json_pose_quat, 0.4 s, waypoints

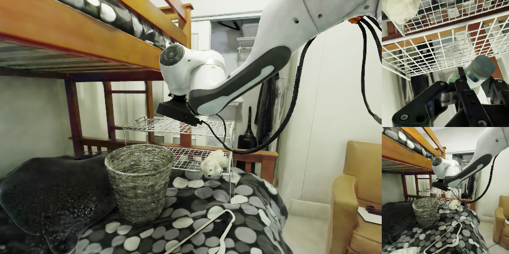R 735 128 446, 63 -54 -55, 75 61 27, 25. Camera 66 525 547, 84 -50 -20, -51 -86 1
{"arm": {"position": [0.735, 0.128, 0.446], "rotation": [0.466, 0.435, 0.765, -0.090], "gripper": 0.025}}

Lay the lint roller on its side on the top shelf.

{"arm": {"position": [0.729, 0.029, 0.412], "rotation": [0.475, 0.368, 0.781, -0.170], "gripper": 0.000}}
